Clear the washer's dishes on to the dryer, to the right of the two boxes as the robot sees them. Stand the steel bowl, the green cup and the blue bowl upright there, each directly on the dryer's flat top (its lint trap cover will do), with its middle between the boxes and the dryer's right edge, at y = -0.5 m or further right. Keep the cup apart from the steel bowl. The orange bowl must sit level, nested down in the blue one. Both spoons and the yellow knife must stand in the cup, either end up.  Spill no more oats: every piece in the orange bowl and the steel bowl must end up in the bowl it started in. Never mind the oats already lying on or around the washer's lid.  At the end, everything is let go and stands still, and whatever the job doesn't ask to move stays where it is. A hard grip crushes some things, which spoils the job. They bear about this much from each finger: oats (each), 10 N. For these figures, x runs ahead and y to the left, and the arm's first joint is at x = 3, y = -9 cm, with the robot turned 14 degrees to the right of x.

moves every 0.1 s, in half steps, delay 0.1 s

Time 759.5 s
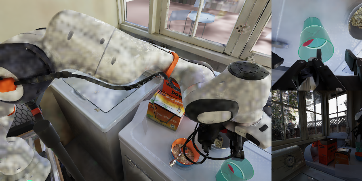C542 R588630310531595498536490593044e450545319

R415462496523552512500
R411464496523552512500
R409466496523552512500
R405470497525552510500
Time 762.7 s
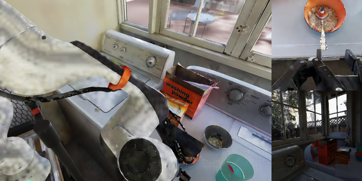C542 R536643303536587533571497429044e418524311

R490516523504504502500
R492514521
R494514521
R494508519
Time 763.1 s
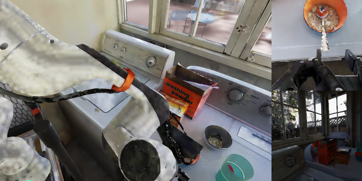C542 R537646304536587533569499427044e420524311

R494502517
R493496515
R493492515
R493492515
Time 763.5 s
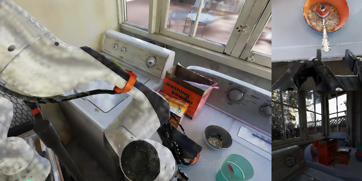C542 R537647305536587533568499427044e421525312

R493492513
R493492509
R492492503
R492492501
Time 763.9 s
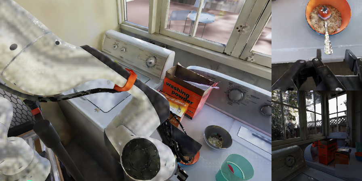C542 R537647306536587533569499428044e421525312

R492494501
R490498501
R490500503
R492502503
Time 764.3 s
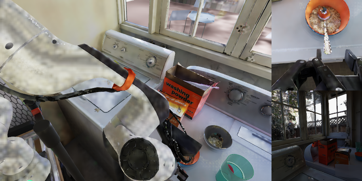C542 R537646306537587534569499427044e420524312

R496502502
hold
hold
hold
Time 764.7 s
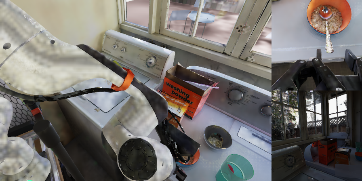C542 R536646306537587534569499427044e420524312

hold
R511520509
R520540516502498502500
R529562525
R539580528500496502500
R544576522
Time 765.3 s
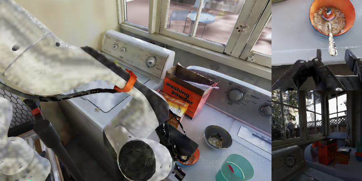C542 R536650309537586536569500428044e422525313

R544566516
R539546504496498500460
R532528499496500500460
R528516495498500500460
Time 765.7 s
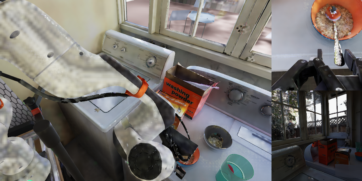C542 R539658313535586536571501430032e429529316

R524510494498502500468
R520510494498502500477
R518512494498502500483
R516512497498502500483
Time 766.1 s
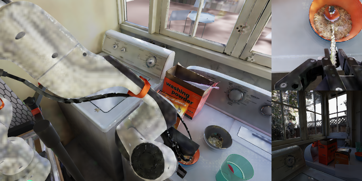C542 R540658312535586536571500430018e430529317

R512510497500502500483
R501498490
R490484483
R489458485491502509490
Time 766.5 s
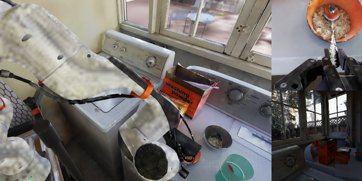C542 R542659312536586536571500429018e431530317

R487434491485500515490
R492412503478500522490
R494398517476500526490
R492394525475500530490
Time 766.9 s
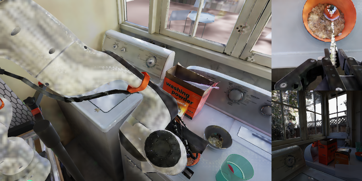C542 R543652309529592527571499429018e429529317

R492398523473502531490
R493408515473504531490
R493416507475504529490
R490442499482504520490
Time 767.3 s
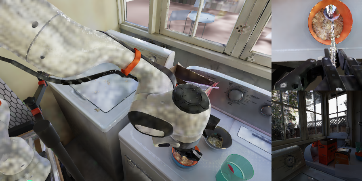C542 R544637314514598514571500430018e426527318

R489466493487502513490
R487486487491502509490
R485496487493502507490
R485496487495502507490
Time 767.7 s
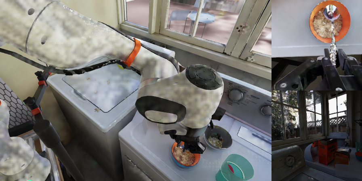C542 R545633314511599511571500429018e425527318

R485494491495502507490
R489492495
R494494499
R496496500
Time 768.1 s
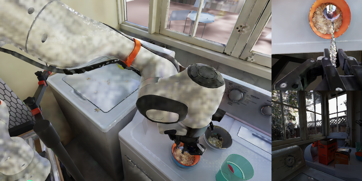C542 R544633313509599509570500429018e426527318

R496498500
hold
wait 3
R516486497494488501490
R533472493488478501490
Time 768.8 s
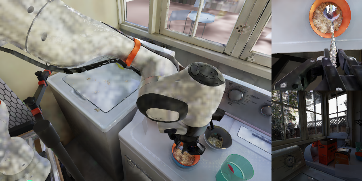C542 R543633313508599508571500429018e426527319

R557458489482466502490
R575454485478458502490
R587456482474452504490
R592462477472450505490
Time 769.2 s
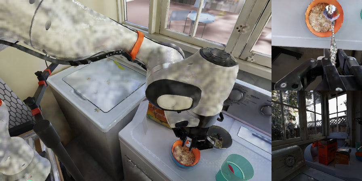C542 R549625312507600501580495440018e428529320

R594466475472450505490
R596468473470450505490
R594470473471450507490
R592470475471450507490
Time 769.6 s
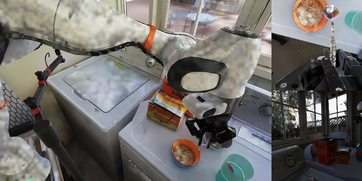C542 R561616308507599487593489464018e437534324

R590472477470450505490
R590474477470448505490
R584478478470448505490
R580482478471450507490
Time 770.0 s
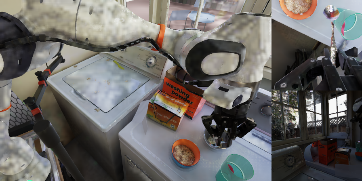C542 R572610305511596473598486488018e444541326

R576486477471450507490
R574490479471450507490
R570494479471450507490
R566496480471450507490
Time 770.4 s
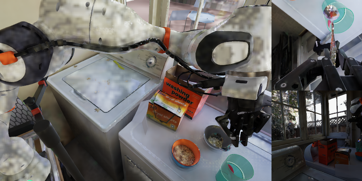C542 R579605302515592463599488509018e448545328

R567498482471448507490
R565500482472450507490
R553506487480460504490
R549508487482464504490
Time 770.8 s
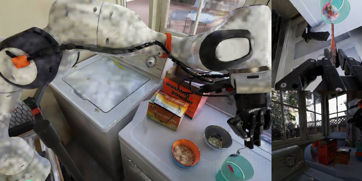C542 R586602300521586453595494531018e451548329

R543510490484466503490
R541510490484468503490
R537512492488472505490
R535514493488472505490
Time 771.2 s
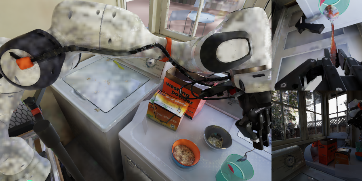C542 R590601298526582449590499544018e451549329

R535514493486470505490
R537514490486468503490
R531516493490474503490
R522520496494482503490
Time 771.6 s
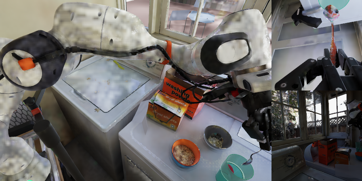C542 R593600298530579446585503552018e452550329

R516522497498486504490
R512524499498488504490
R512524499500490502490
R512524499500490502490
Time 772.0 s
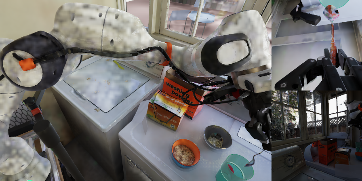C542 R594600297532578446583504555018e452550329

R510522499500492502490
R506516499500494502490
R502506500
hold
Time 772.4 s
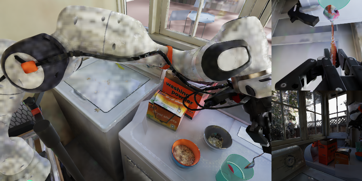C542 R595603297533578447582505558018e453551328

R498496502
R498496502
R498496502
R498496500
R498496500
R498496500
R498496500
R498496500
hold
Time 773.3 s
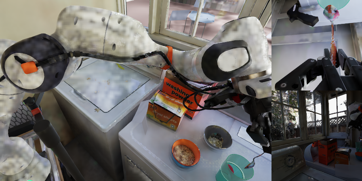C542 R596603297533578447581505558018e453551328

hold
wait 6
R503522508
R509544513
R509572511
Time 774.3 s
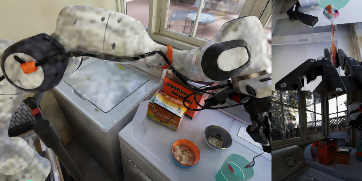C542 R595603298533578447581505558018e453551328

R511592507
R512604501
R512606499
R510604499499502494490
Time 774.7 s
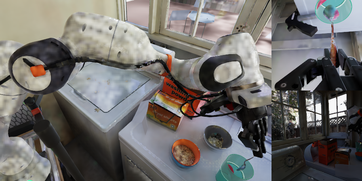C542 R595617299531579448581507559018e455553330

R510602499499502494490
R508590499499502494490
R508582499499502494490
R508566499499502494490
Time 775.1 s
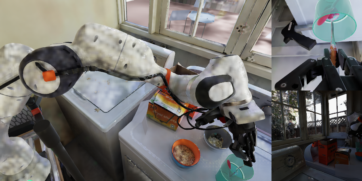C542 R595631299531579448581507559018e457557331

R508554499499502494490
R510534501499502494490
R510518501499502494490
R510508499499502494521
